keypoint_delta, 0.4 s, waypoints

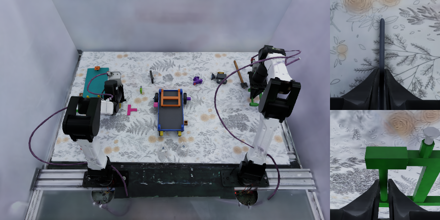R 434 859 587, 1 100 1, 99 -1 -11, 9. L -253 914 638, -4 52 85, 100 0 4, 5. Camera 937, -1 86 50, 100 1 0

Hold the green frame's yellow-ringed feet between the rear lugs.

R461453484509499500489499491 L500500500495500500505500500
